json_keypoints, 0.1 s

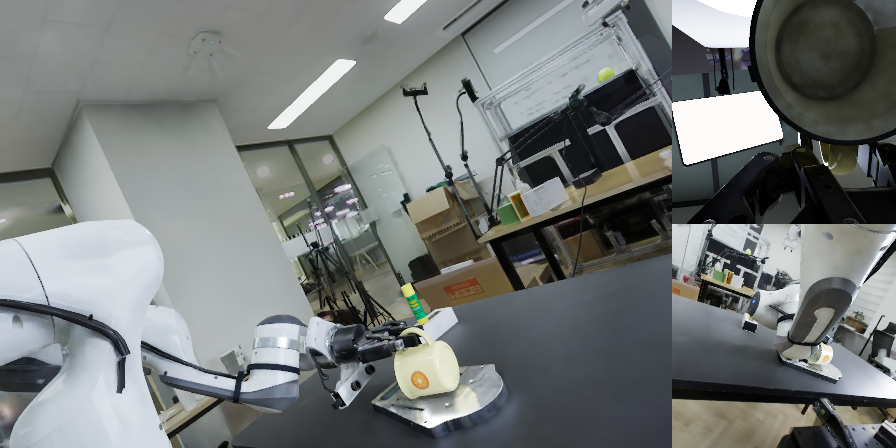R 492 12 128, 20 -97 -13, 98 20 0, 31. Camera -59 -473 335, 71 70 6, 65 -62 -44
{"arm": {"points": [468.8, 129.0, 144.7, 467.1, 7.4, 128.4, 517.4, 17.5, 128.6]}}

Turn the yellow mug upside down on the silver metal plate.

{"arm": {"points": [470.1, 127.7, 156.9, 467.8, 8.2, 129.4, 518.2, 18.2, 129.3]}}
